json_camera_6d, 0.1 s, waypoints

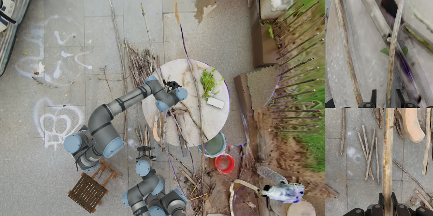R -104 333 1355, 0 5 100, 100 -7 0, 12. L 0 -75 1464, -37 3 93, 91 22 36, 29. Camera 1507, 0 -6 -100
{"right": {"position": [-0.104, 0.333, 1.355], "rotation": [-0.072, -0.996, 0.051, 0.997, -0.072, 0.004], "gripper": 0.012}, "left": {"position": [0.000, -0.075, 1.464], "rotation": [0.189, -0.976, 0.107, 0.908, 0.215, 0.358], "gripper": 0.029}}

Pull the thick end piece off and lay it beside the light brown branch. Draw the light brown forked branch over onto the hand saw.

{"right": {"position": [-0.104, 0.333, 1.354], "rotation": [-0.070, -0.996, 0.051, 0.998, -0.070, 0.004], "gripper": 0.000}, "left": {"position": [0.009, -0.077, 1.436], "rotation": [0.189, -0.976, 0.105, 0.909, 0.214, 0.356], "gripper": 0.028}}
